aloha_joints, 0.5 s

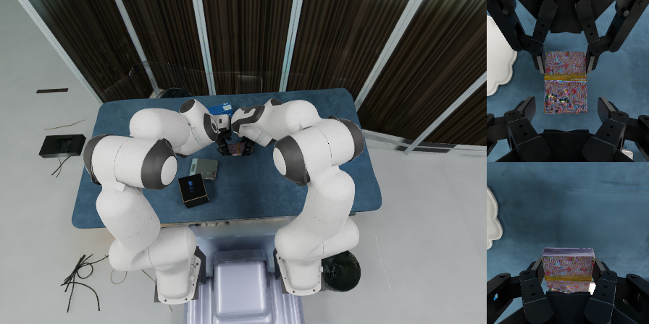R joints 7 14 11 -136 45 149 23, 482 -48 88, 0 42 -91, -100 -1 0, 55. L joints 7 13 -27 -135 -37 150 57, 481 14 112, -1 -42 -91, -100 0 1, 74. Camera -165 -25 1181, 46 -2 -89, -6 -100 -1
[0.114, 0.220, -0.478, -2.364, -0.653, 2.614, 0.996, 0.87, 0.118, 0.242, 0.192, -2.375, 0.779, 2.608, 0.395, 0.65]

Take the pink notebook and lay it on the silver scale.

[0.099, 0.265, -0.481, -2.355, -0.653, 2.660, 0.999, 0.87, 0.118, 0.243, 0.192, -2.375, 0.779, 2.609, 0.395, 0.18]
